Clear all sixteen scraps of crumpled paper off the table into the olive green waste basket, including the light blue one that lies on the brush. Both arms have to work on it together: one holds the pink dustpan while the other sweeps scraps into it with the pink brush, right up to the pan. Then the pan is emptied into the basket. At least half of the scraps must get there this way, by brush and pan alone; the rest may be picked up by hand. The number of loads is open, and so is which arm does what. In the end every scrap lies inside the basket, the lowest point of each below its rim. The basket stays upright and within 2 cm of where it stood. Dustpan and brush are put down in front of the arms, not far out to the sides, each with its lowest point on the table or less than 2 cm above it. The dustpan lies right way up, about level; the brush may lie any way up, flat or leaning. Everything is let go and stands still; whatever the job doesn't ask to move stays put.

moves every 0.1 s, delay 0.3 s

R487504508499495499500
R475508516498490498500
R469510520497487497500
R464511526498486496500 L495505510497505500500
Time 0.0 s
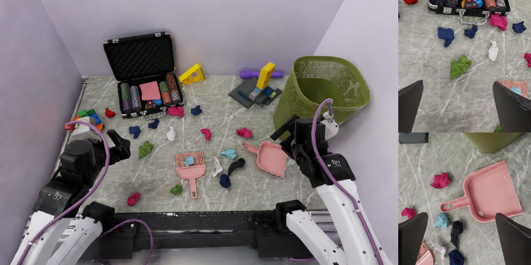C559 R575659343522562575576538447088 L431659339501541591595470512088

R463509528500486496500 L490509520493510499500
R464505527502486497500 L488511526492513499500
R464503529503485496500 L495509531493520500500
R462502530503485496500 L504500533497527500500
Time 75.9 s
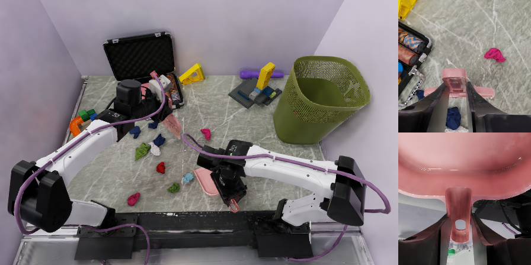C559 R527684297503600492589502546026 L474659378563542565572501431022

R493522486500475501490
R492534490500480502490
R496545495500487502490
R499553497500492500490
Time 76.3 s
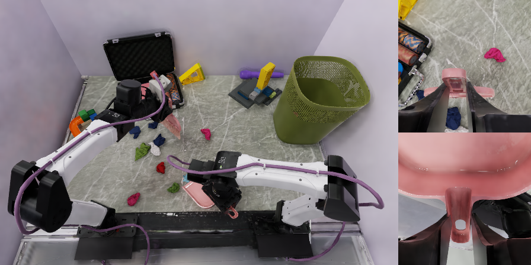C559 R525685292506600492575501566026 L474659378563542565572501431022

R500546498500495500490
R497537498500496502490
R496522498500496504520
R498513498500497503520
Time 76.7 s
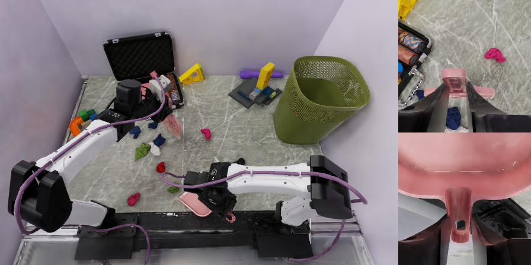C559 R524697290508599493567500574026 L474659378563542565572501431022

R501508497500497501519
R505507496499497500500
R507507495499497499500
R507506495499497499500
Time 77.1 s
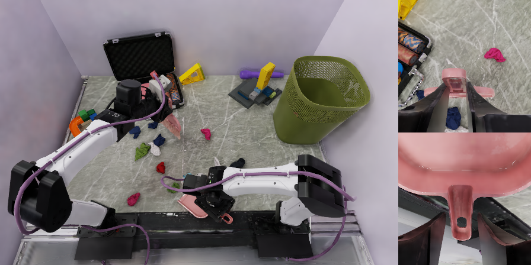C559 R522702291504600494566502575044 L474659378563542565572501431022

R507505495499498498500
R504502497
R502501498
R501500499505500506500
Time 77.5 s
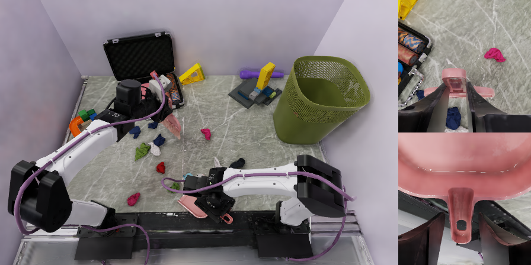C559 R522703290505600494565502576045 L474659378563542565572501431022

R500498500510500513500
R499495501515500519500
R492491504518502524500
R487492507520504525500
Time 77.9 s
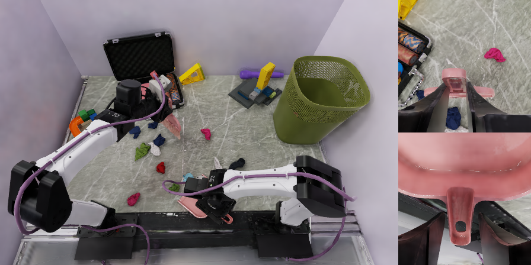C559 R525705289504600496563501578045 L474659378563542565572501431022

R487495508520505524500
R488496509520506523500 L491499488499507501490
R487495510519506524500 L483498475498515503490
R486494510515507520500 L483498472497516503490
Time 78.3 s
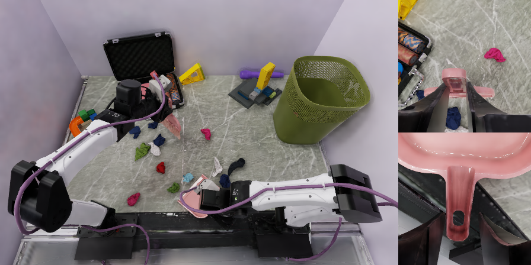C559 R526703288483598511560501580045 L474659378563542565572501431022

R486493511515507520500 L481496464497520503490
R486492510516507521500 L484498456497524503490
R488494509514506519500 L488500460496523503490
R488492509514507520500 L486498457496524503490
